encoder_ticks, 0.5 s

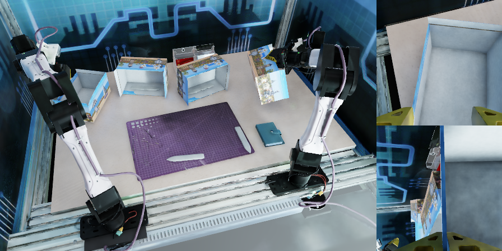R joints -26 100 66 -4 -60 48, 446 -361 194, 74 60 -31, -15 -30 -94, 2. L joints 22 116 105 -38 27 27, 523 432 203, 71 -20 -68, -27 -96 -1, 42. Camera -438 176 856, 67 -16 -73, -24 -97 -1
1748,3181,2795,2003,1366,2590,2,2301,3363,3242,1620,2358,2351,42

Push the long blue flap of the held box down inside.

1764,3204,2718,2350,1532,2827,0,2301,3363,3242,1620,2358,2351,43
